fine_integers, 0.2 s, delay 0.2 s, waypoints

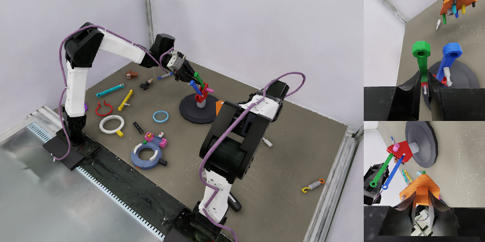R 368 -165 161, 42 63 -65, -38 -53 -76, 21. L 437 23 176, 12 -97 -19, -84 0 -54, 11. Camera -230 -399 776, 54 42 -73, 60 -80 -1
36753,-16465,16087,-21926,6969,-2987,2117,43666,2313,17636,11014,-17669,15613,1099

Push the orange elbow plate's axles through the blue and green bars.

37672,-13234,19010,-19662,4524,-2720,56,43744,2274,17629,11027,-17642,15609,0
